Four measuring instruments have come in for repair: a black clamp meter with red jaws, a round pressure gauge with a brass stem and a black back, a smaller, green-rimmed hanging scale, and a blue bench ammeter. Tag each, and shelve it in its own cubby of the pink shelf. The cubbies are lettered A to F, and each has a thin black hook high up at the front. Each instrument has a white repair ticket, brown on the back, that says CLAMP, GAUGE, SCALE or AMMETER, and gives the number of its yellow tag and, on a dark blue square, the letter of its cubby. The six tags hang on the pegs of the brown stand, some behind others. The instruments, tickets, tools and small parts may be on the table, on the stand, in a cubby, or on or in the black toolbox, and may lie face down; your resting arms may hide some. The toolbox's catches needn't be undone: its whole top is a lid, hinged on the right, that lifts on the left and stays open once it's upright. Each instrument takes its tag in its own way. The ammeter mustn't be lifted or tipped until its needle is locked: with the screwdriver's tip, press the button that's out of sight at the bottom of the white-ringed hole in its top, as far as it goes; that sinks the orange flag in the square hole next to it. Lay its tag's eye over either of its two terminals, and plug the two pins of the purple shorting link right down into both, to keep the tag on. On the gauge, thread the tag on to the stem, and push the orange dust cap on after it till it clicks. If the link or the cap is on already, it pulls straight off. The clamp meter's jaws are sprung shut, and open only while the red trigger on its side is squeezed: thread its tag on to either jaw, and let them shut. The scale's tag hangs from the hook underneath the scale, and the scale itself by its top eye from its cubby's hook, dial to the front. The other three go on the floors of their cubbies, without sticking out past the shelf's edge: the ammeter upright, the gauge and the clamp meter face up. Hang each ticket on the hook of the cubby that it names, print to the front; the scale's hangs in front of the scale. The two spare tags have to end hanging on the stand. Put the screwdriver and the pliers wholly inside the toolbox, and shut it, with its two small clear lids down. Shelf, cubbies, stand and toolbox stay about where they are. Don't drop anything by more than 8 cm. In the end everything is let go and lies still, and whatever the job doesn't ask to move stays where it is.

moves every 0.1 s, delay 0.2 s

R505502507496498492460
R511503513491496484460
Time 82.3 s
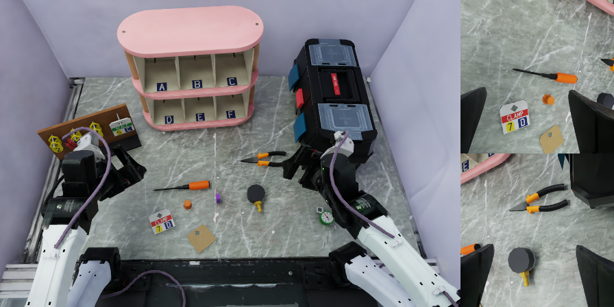C559 R551702362482548586591542495087 L437701353514562578585452523087

R518493532488496476466
R522477549489496472493
R524465560490495470500
R526464563489495468500
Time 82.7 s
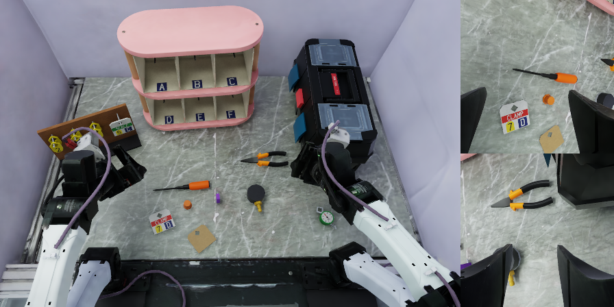C559 R555703369491562578596525491043 L437701353514562578585452523087

R527465560488494467500
R529461565490494467500
R530452578498496471500
R528446586504498476500
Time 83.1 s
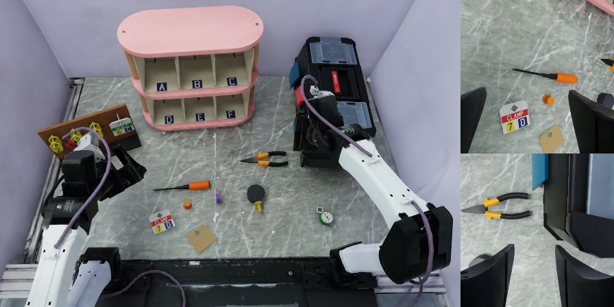C559 R558700382503581559600497500042 L437701353514562578585452523087

R525440597518500482500
R523434615533502488500
R520438616544502492500
R500500500500500500500
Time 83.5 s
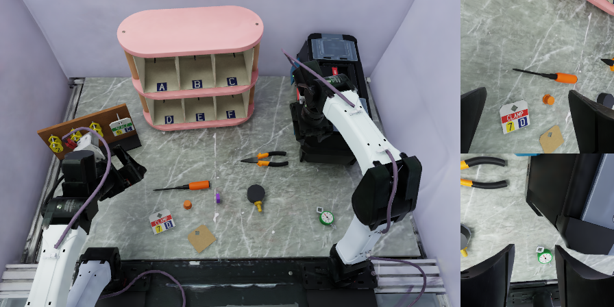C559 R561697381514595528598482511041 L437701353514562578585452523087

R500500500500500500500
R499506495
R499504497
hold
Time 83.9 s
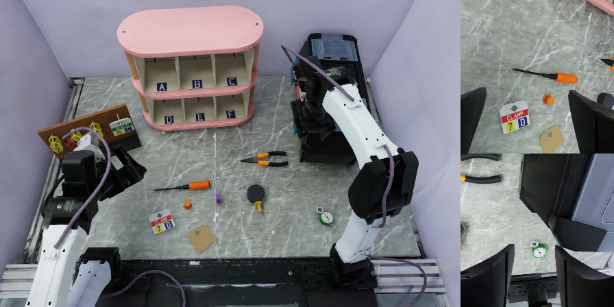C559 R562698380515595526597481512041 L437701353514562578585452523087

R499495503504501501500
R499493504504501501500
R499493504504501501500
R499495503503501501500
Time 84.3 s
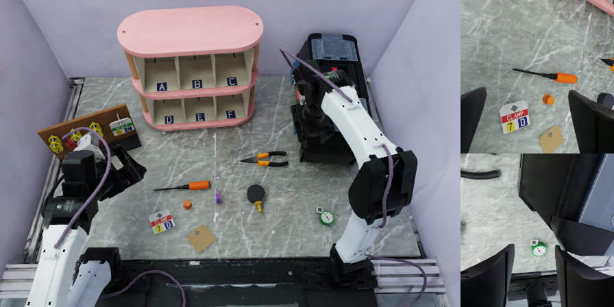C559 R562700379516596525597481512042 L437701353514562578585452523087

R500496502
R500498501
hold
hold
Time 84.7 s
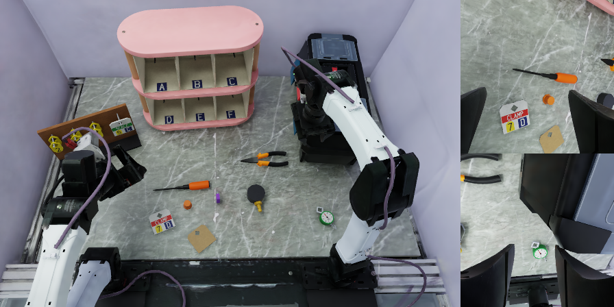C559 R562699380515595528598482511042 L437701353514562578585452523087

hold
R501495486497500499500
R501490473494500498500
R501478471494500498500
R501467472495499497500
R502453501504500497500
R503444527513500497500
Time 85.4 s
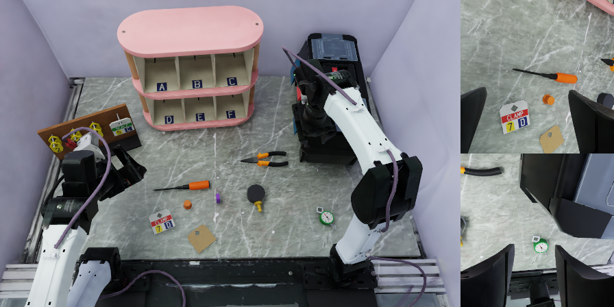C559 R562692376514595527598482511042 L437701353514562578585452523087

R506452548518502497500
R510470559518504495500
R511493556513504494500
R513502557513504494500
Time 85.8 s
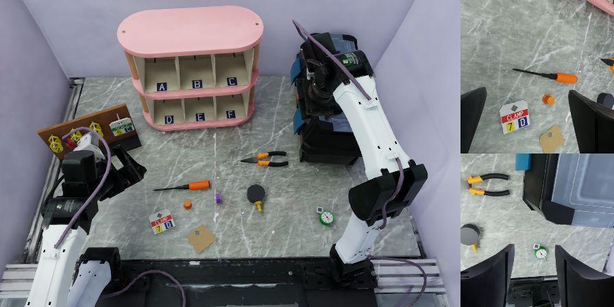C559 R560675389513587547598483505042 L437701353514562578585452523087

R511504551513503495500
R509502547514502495500
R509502542513501496500
R509508539511501495500
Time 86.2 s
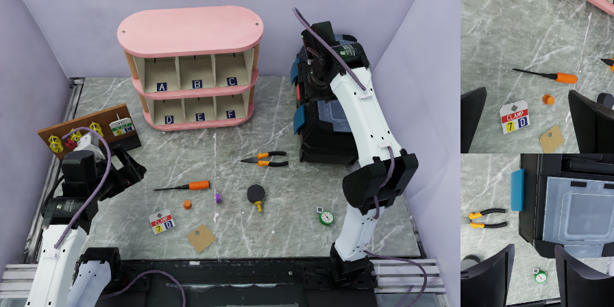C559 R562675400516582556598481499042 L437701353514562578585452523087

R510514535508501495500
R510516534506502495500
R509518533505502495500
R509520532504502495500
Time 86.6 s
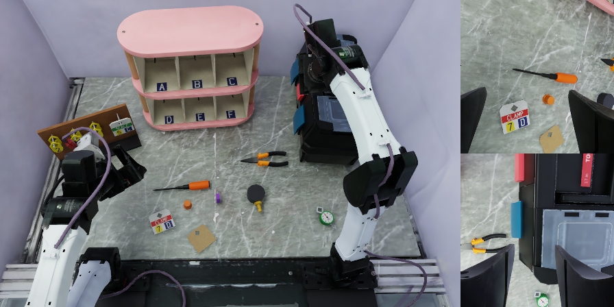C559 R563675409517575564598481496042 L437701353514562578585452523087

R511525526501501494500
R512528520499501494500
R511524514498501494500
R509520511498501494500
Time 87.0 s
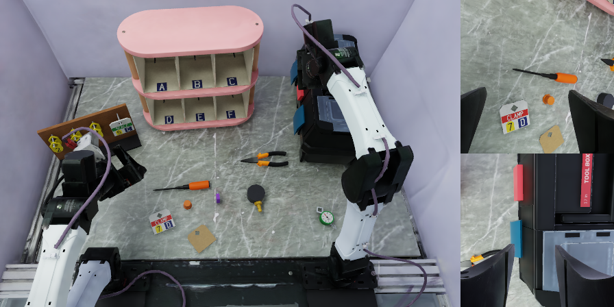C559 R564679415519572566598480494042 L437701353514562578585452523087

R507515509498500495500
R507513507498500495500
R507514506497500495500
R507514506497500495500
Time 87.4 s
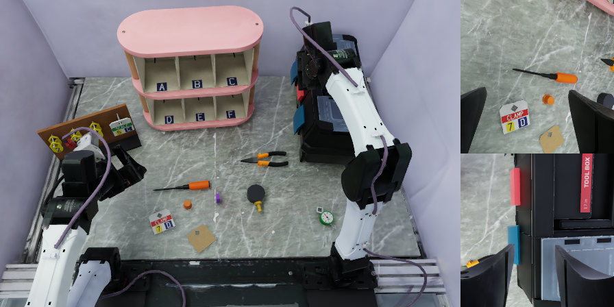C559 R564679416519572567598479494042 L437701353514562578585452523087

R506514505497500496500
R505509503498500497500
R503503501
R501498500
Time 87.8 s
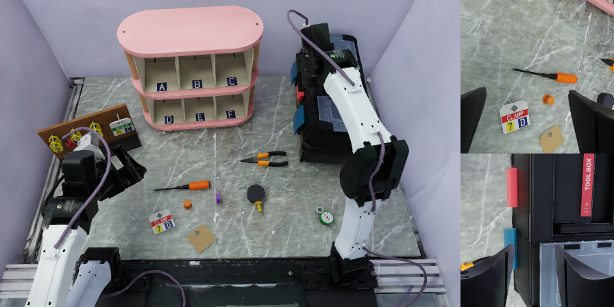C559 R566684418522573565597476495042 L437701353514562578585452523087

R500497500
R500498500
R500498499
R499498499
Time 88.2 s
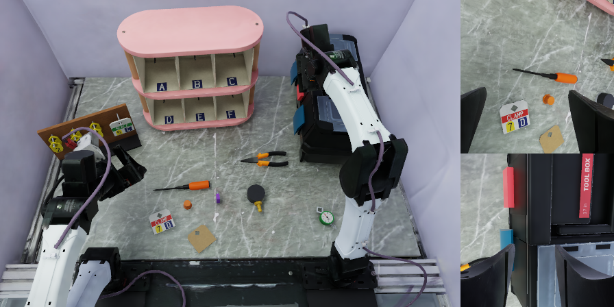C559 R566683418523573565597475495042 L437701353514562578585452523087

R500498499
R500498499
hold
hold
hold
hold
hold
hold
hold
hold
hold
R499499500
R499500501
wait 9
R501503505
R501505508
R502506510501500501500
R502509509
R502513508499499501500
R501517506
R501521504496499500500
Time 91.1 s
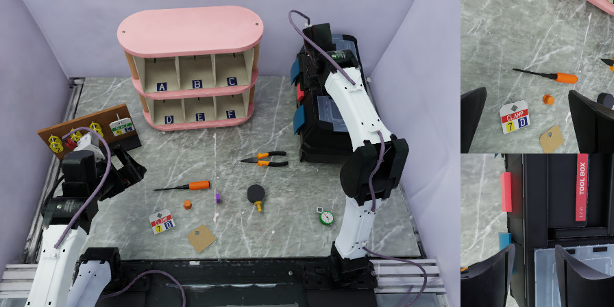C559 R567683419523571566597476493042 L437701353514562578585452523087

R500520503495499500500
R499517502496499500500
R499515502496499500500
R499514502497499500500
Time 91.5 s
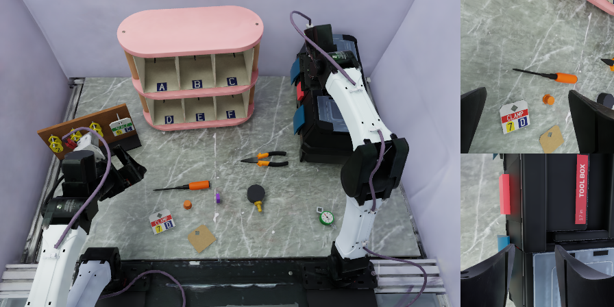C559 R568685420522572566597476493042 L437701353514562578585452523087

R499513502497499499500
R499513502497499499500
R499513502497499499500
R499511501
R499506500
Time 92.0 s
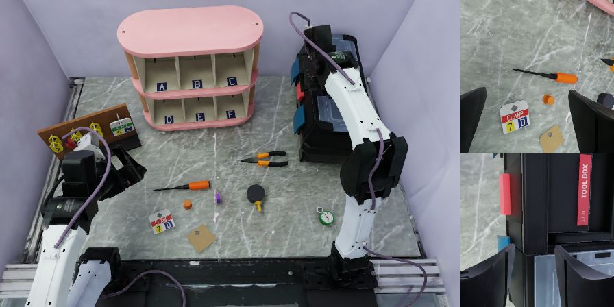C559 R568686420522573565597475494042 L437701353514562578585452523087

hold
R500497500
R500497500
R500498500
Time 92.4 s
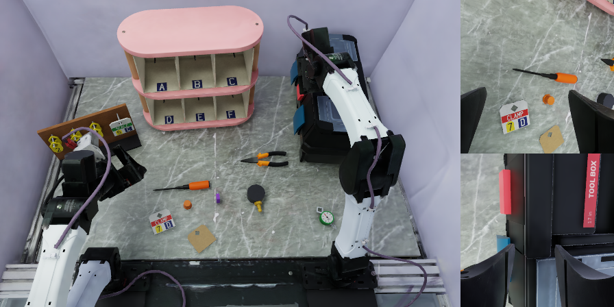C559 R568689420522574564597475495042 L437701353514562577585452523087

R500498500
R500498500
R500498500
R500498499
R500498499
R500498499
hold
R500498499
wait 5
R501499501501500501500
R502499502502500501500
R503502501
R504503501
R504499501
R504500500
R504503500500500500500
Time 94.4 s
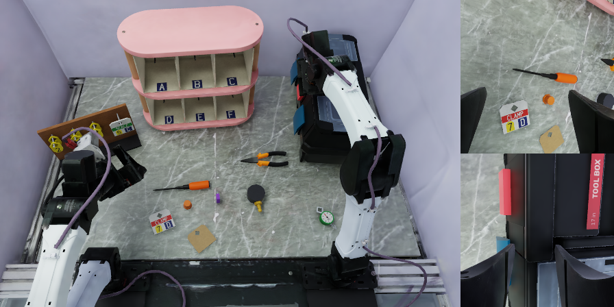C559 R568691420522573564597475495042 L437701353514562577585452523087

R505505499
R507506500498500500473
R508507501498500500473
R506507501498500500465
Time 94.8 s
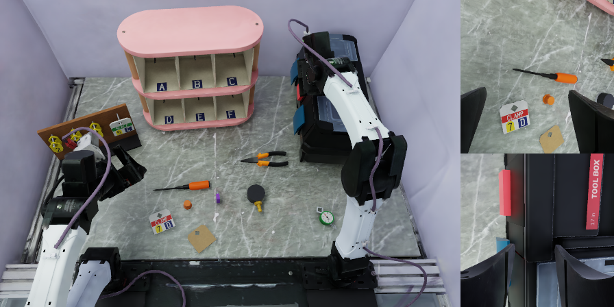C559 R569690420522573565597475495033 L437701353514562577585452523087

R504507501498500500470
R504507501498500500470
R503508501498500501470
R503507501
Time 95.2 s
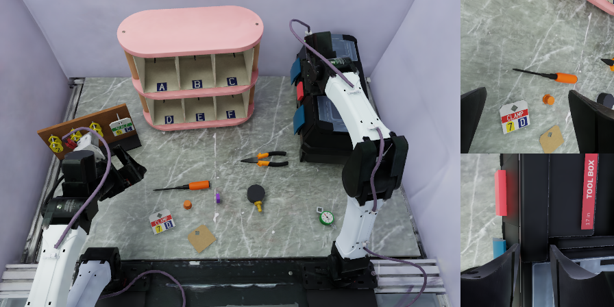C559 R569690420522573565597475495030 L437701353514562577585452523087

R503507501
R504507501
R504507501
R504507501
R504507501
R504507501
R504507501
R504507501
R504507501498501500514
R504507501498501500512
R504507501498501500512
R503507501
R500506500
R501506500
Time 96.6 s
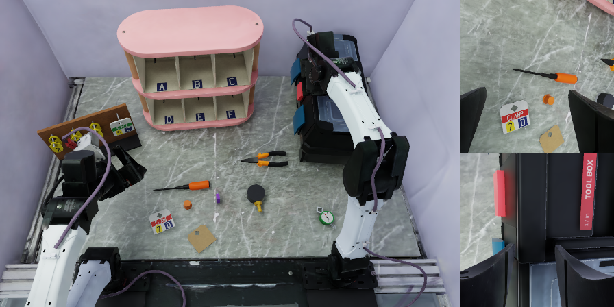C559 R570691421521573565597476495042 L437701353514562577585452523087

R501500497
R501494494498501499500
R497487495499501499500
R492482497501500499500
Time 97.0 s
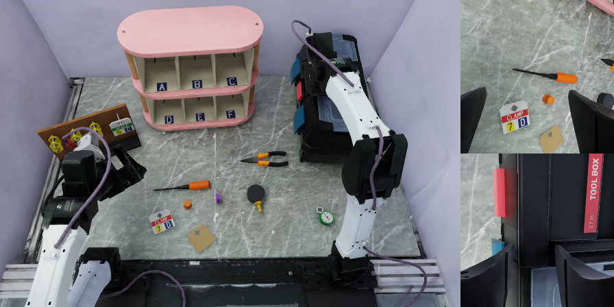C559 R570692421521574563597476496042 L437701353514562577585452523087

R493482497
R494485498
R496488498
R496488498
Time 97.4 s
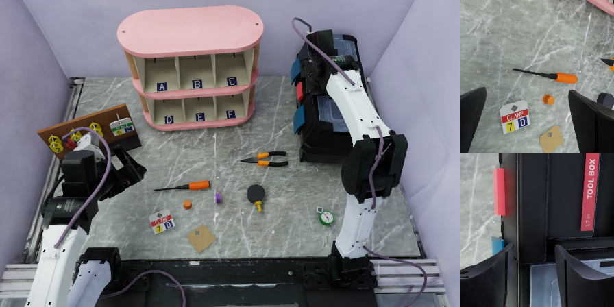C559 R570691421521575563597476496042 L437701353514562577585452523087

R496488498
R496488498
R496490498
R496493499
R497496499
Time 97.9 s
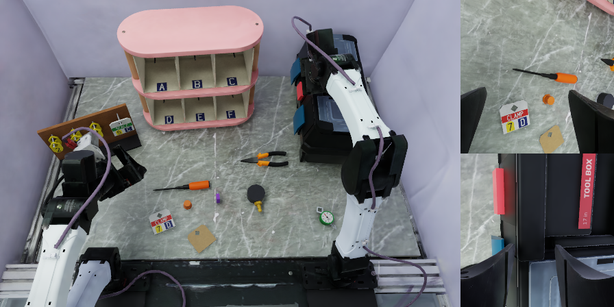C559 R570689420522574563597475495042 L437701353514562577585452523087

R499496499
R499496500
R499497500
R499497500
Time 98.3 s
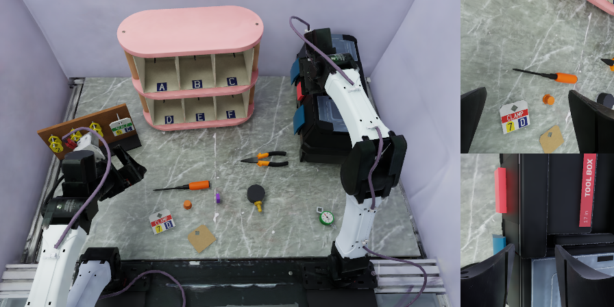C559 R569689420523574563597474496042 L437701353514562577585452523087

R500497500
R500497500
R500497500
R499497500
R499497500
R500497500
R500497500
R500497500
hold
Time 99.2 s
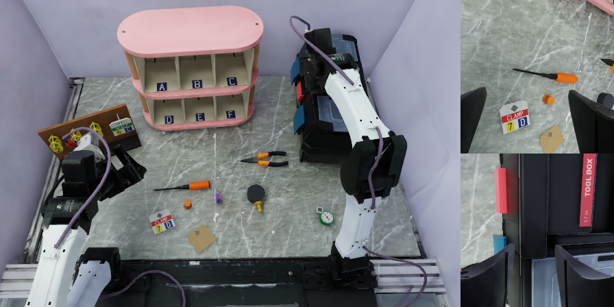C559 R569688420523574563597475495042 L437701353514562577585452523087

hold
hold
hold
hold
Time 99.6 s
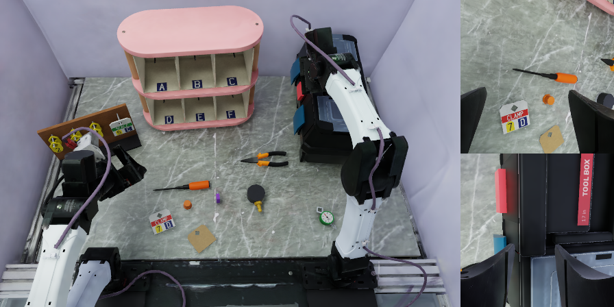C559 R569688420523574564597475495042 L437701353514562577585452523087

R498502504
R497502507501500501500
R498505507
R499508507
R499509506
R500513504
R501518501497500500500
R502519499496500499500
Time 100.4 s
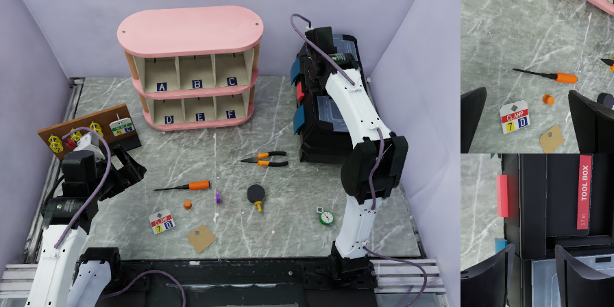C559 R569687421522572566597476494042 L437701353514562577585452523087

R504516500497500500473
R506515501497500500473
R505515501497500500465
R504513500497500499484
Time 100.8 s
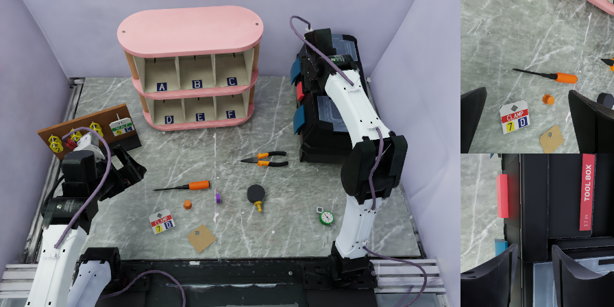C559 R569689421522572565597476494016 L437701353514562577585452523087

R503513500497499499492
R503513500
R503513500
R503513500
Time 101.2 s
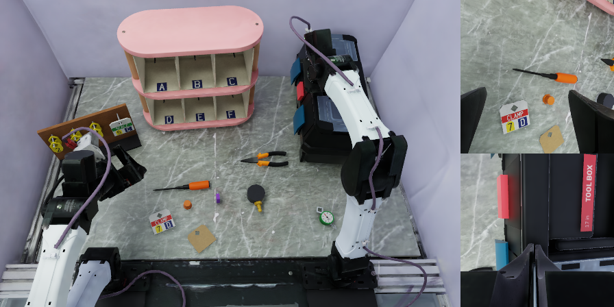C559 R569689421522572566597476494000 L437701353514562577585452523087

R503511500
R503511499
R503511498497500500500
R503511497496500500500
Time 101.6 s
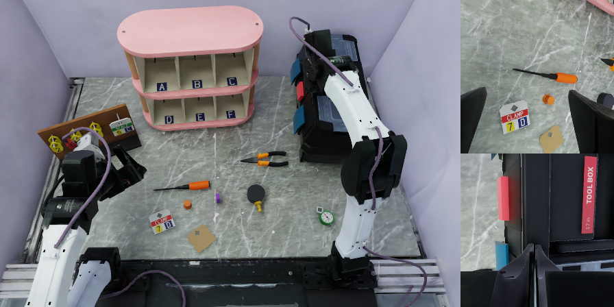C559 R569689422522571566597475495000 L437701353514562577585452523087

R503511497496500500500
R502511496496500500500
R502511496496500500500
R502511496496500500500
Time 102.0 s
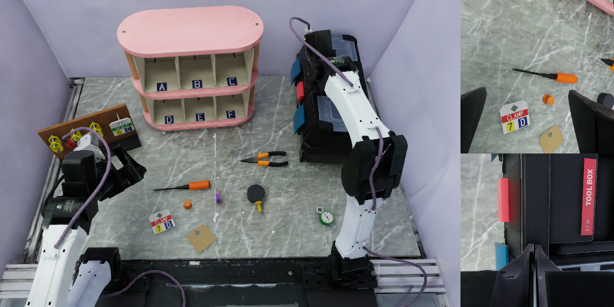C559 R569689422522571567597476495000 L437701353514562577585452523087

R502511496496500500500
R502511496495500500500
R502511496495500500540
R502511496495501499540
R502511496495500499535
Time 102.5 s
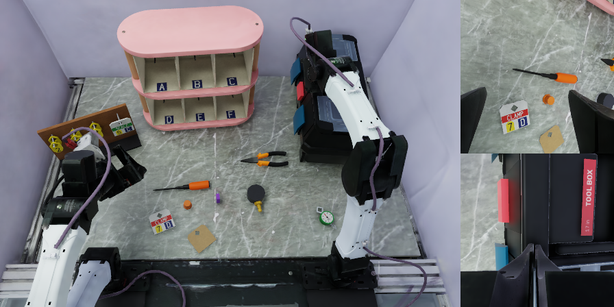C559 R571689422523570567597475494022 L437701353514562577585452523087

R493514496494499501505
R493515496494499501500
R492515495494498501500
R492515495494498501500
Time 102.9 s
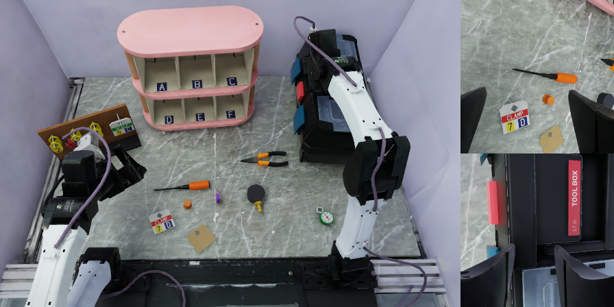C559 R572688423524570567596474492041 L437701353514562577585452523087

R491515496494498501500
R491512493493499501500
R491509490492499501500
R488504491493499501500
R485499492495499501500
R485499493495499501500
R486499494496499501500
R487499496497499501500
